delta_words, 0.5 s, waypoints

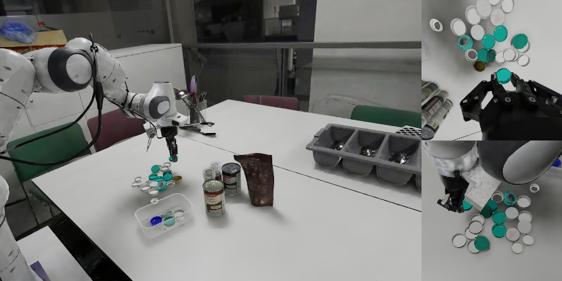R -212 554 1059, 0 100 0, -35 0 94, 39. Camera 633, -3 42 91, 100 8 0

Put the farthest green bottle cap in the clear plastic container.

R left 14 up 25 near 183 ccw 6 close 39
